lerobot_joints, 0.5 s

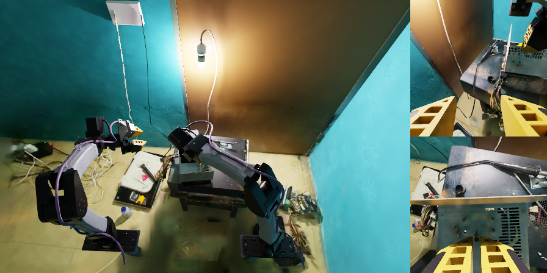R joints 51 113 98 -54 19 41, 328 9 134, 46 5 -89, 11 -99 0, 4. L joints 9 91 58 -19 65 52, 372 222 184, 42 -85 -33, -91 -42 -6, 45. Camera -128 -43 961, 56 0 -83, 3 -100 2
{"right_j1.pos": 50.7, "right_j2.pos": 112.9, "right_j3.pos": 97.6, "right_j4.pos": -54.5, "right_j5.pos": 18.9, "right_j6.pos": 41.1, "right_grip.pos": 5, "left_j1.pos": 9.5, "left_j2.pos": 90.5, "left_j3.pos": 58.1, "left_j4.pos": -18.8, "left_j5.pos": 64.8, "left_j6.pos": 52.1, "left_grip.pos": 48}

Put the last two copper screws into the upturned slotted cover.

{"right_j1.pos": 51.7, "right_j2.pos": 113.6, "right_j3.pos": 92.1, "right_j4.pos": -47.4, "right_j5.pos": 20.3, "right_j6.pos": 41.4, "right_grip.pos": 0, "left_j1.pos": 9.5, "left_j2.pos": 90.5, "left_j3.pos": 58.1, "left_j4.pos": -18.8, "left_j5.pos": 64.8, "left_j6.pos": 52.1, "left_grip.pos": 49}
